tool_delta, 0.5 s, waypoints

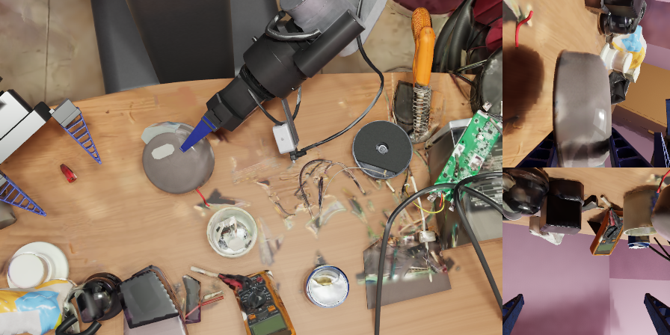R -258 867 162, 62 50 -61, 70 0 71, 103. L -91 925 236, -66 52 -54, -26 -84 -48, 40. Camera 1047, 0 98 21, 100 0 0

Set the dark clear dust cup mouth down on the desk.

R499499500500499500501 L476454523502498524460
